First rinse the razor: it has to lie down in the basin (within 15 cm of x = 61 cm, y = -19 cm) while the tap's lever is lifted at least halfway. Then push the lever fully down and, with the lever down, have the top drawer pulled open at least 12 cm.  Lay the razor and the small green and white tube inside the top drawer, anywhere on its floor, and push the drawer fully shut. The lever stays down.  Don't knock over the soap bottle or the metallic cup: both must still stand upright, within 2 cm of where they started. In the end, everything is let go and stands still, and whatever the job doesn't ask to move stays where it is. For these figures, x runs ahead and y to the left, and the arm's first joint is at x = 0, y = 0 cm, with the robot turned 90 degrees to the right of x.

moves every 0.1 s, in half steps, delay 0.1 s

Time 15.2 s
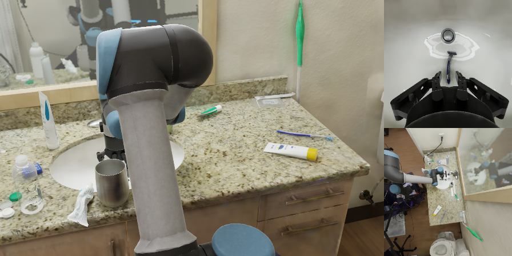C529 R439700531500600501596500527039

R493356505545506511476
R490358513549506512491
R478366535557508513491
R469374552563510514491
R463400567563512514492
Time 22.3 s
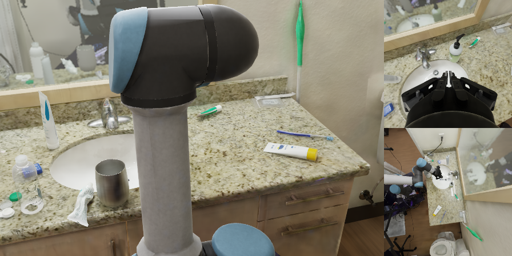C529 R462637538503584554600502491006

R637494439484530510500
R637502439488532512500
R637506441492534513494
R637514441495536515514
R637518443499536518500
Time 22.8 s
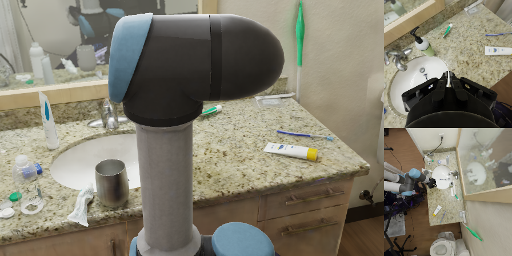C529 R494637524508590543594508466003

R637524445501536520540
R635526445503536521531
R634528447505536521525
R634528447505538521515
R636528447505538521500
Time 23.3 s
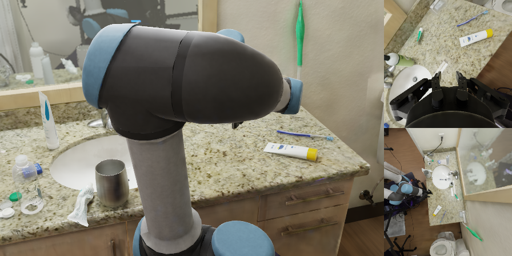C529 R526643512506591542577523441043

R636528447505538521500
R636530447505536521500
R634530447505536521500
R632534448505536521500
R630536448507536521500
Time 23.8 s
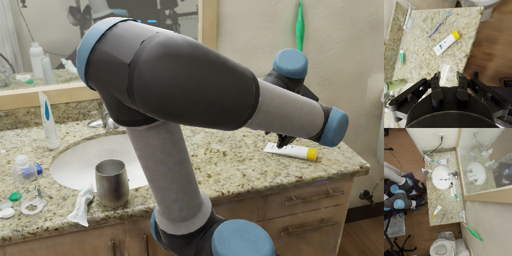C529 R557650500503590544551536422044

R620554457509530522500
R611568463513526520500
R591590478517518519500
R575600488521512518500
R553610498524504514500
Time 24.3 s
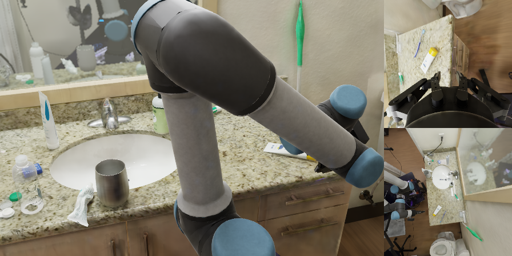C529 R583665492499585552527551418044

R542612505524502512500
R533612509525500510500
R531612509524500512500
R522602516529498511500
R513594520533498511500
